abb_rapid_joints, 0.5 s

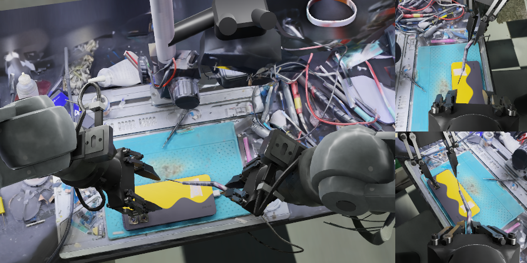R joints 58 32 -112 129 96 -31 9, 375 -94 83, 25 41 -88, 84 -54 -1, 14. L joints -47 -53 101 -107 -63 23 29, 391 21 79, -4 -49 -87, -100 8 0, 52. Camera 111 -2 955, 40 -6 -92, -16 -99 0
T_ROB_R: MoveAbsJ [58.5,32.0,-112.2,128.6,95.9,-31.2,9.0], vmax, fine, tool0;
T_ROB_R: g_MoveTo 13.8;
T_ROB_L: MoveAbsJ [-47.2,-52.7,100.6,-106.8,-63.3,23.1,29.0], vmax, fine, tool0;
T_ROB_L: g_MoveTo 51.5;

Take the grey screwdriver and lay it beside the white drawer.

T_ROB_R: MoveAbsJ [59.1,44.0,-111.6,125.3,98.6,-27.0,5.4], vmax, fine, tool0;
T_ROB_R: g_MoveTo 0.0;
T_ROB_L: MoveAbsJ [-48.6,-52.0,100.9,-105.7,-62.2,21.1,32.8], vmax, fine, tool0;
T_ROB_L: g_MoveTo 37.6;
